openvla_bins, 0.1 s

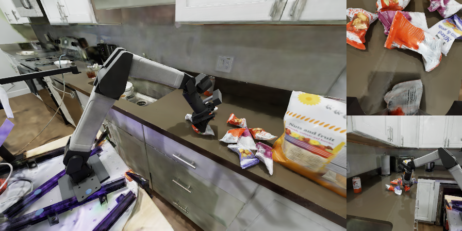R 139 59 611, 59 75 29, -28 53 -80, 44. Camera 418, 1 -82 -57

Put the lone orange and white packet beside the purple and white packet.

128 113 121 128 128 128 124
